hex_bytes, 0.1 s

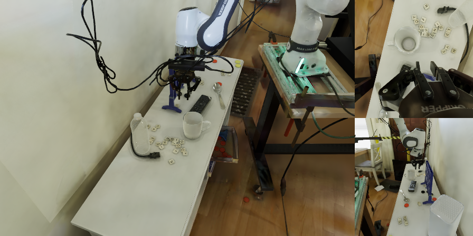R 19 672 833, -4 97 -26, -100 -2 8, 32. Camera 825, -1 69 72, 100 1 0

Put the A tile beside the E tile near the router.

8B290E8827E580084DA3F
